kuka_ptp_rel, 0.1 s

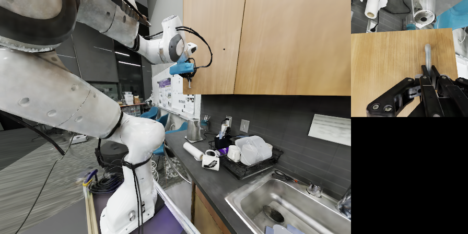R joints 20 -51 -9 -144 -1 145 -9, 454 84 607, 74 25 -63, -33 94 -2, 11. Camera -130 -362 528, 68 69 -25, 71 -70 -2

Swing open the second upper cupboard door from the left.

PTP_REL {A1 0.20, A2 -0.87, A3 -0.59, A4 -0.23, A5 -0.09, A6 -0.51, A7 -0.88}
GRIP(0.0)
